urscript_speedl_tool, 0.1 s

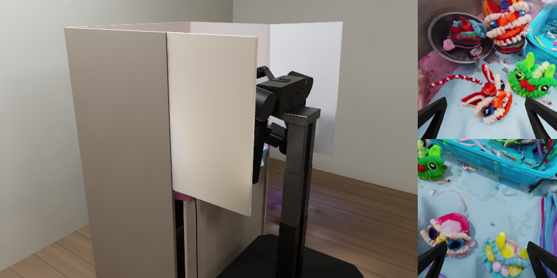R 39 696 1919, -64 74 19, 26 -2 96, 98. L -138 704 1720, -77 64 4, 2 -3 100, 99. Camera 798, 0 34 94, 100 0 0

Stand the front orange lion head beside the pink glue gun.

speedl(in_tool([-0.001, -0.005, -0.001, 0.00, 0.00, 0.00]), a=5) # right
rq_move(0) # right
speedl(in_tool([0.002, 0.011, 0.000, -0.02, 0.00, 0.02]), a=5) # left
rq_move(3) # left
